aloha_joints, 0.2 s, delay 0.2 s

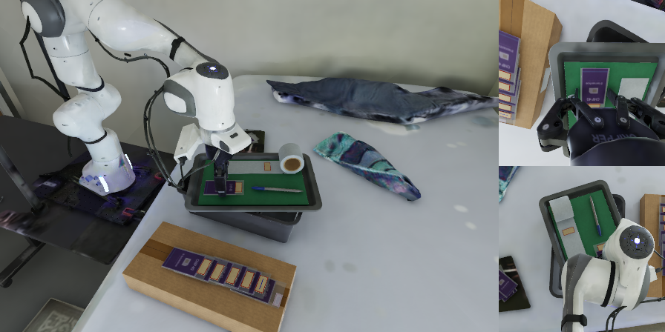R joints 2 1 -14 -121 1 124 -33, 538 -116 135, 0 0 -100, -32 95 0, 68. Camera 805 -671 714, -25 73 -64, 95 32 0
[0.027, 0.023, -0.244, -2.120, 0.019, 2.164, -0.580, 0.77]

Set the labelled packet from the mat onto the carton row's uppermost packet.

[0.028, 0.033, -0.244, -2.123, 0.022, 2.174, -0.580, 0.77]
